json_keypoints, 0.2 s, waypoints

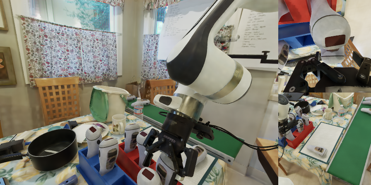R 517 249 174, 21 52 -83, -87 49 9, 84. Camera 456 521 471, 39 -88 -27, -91 -41 4
{"arm": {"points": [492.0, 186.5, 273.0, 561.9, 224.0, 169.0, 471.5, 274.7, 178.6]}}

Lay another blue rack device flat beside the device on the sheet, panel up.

{"arm": {"points": [506.6, 200.8, 251.1, 577.7, 237.7, 147.7, 487.3, 288.3, 155.8]}}
